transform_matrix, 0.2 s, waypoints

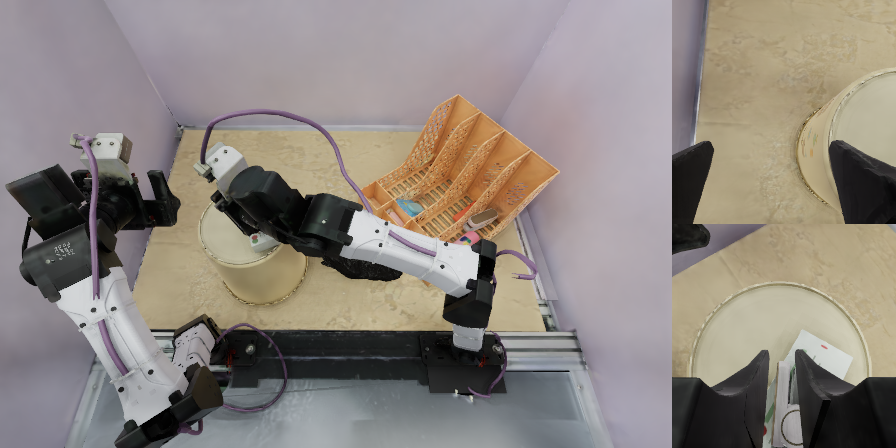R 218 202 331, 57 72 -39, 80 -60 6, 20. L 226 362 339, 86 0 -51, 0 -100 1, 87. Camera -110 11 857, 48 -1 -88, 0 -100 1
right matrix: 0.193 0.799 0.569 0.218 0.347 -0.598 0.723 0.202 0.918 0.058 -0.393 0.331; gripper: 0.020
left matrix: 0.507 0.002 0.862 0.226 0.005 -1.000 -0.001 0.362 0.862 0.005 -0.507 0.339; gripper: 0.087

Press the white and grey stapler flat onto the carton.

right matrix: 0.167 0.803 0.572 0.219 0.340 -0.592 0.731 0.195 0.925 0.073 -0.372 0.343; gripper: 0.019
left gripper: 0.088
